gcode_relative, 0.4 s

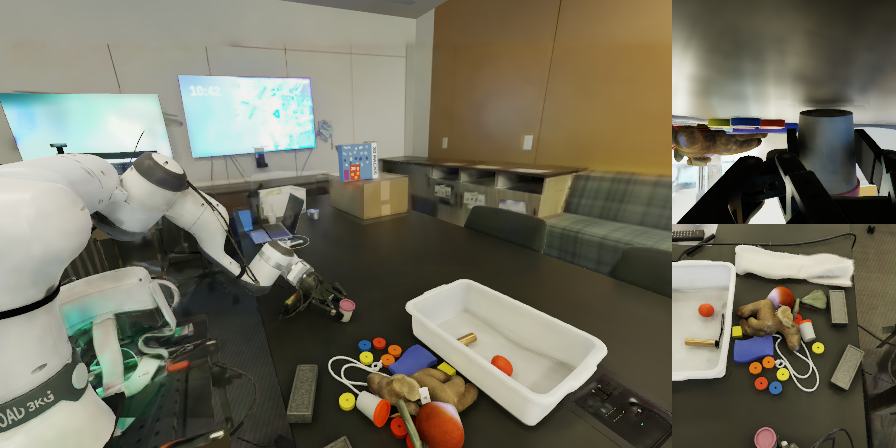R 578 239 29, 46 -78 -43, 86 51 1, 41. Camera 277 -432 553, 38 88 -30, 91 -41 -5

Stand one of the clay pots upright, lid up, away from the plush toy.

G91 G1 X-0.1 Y0.1 Z0.6 A0.0 B0.0 C0.0 S0.7
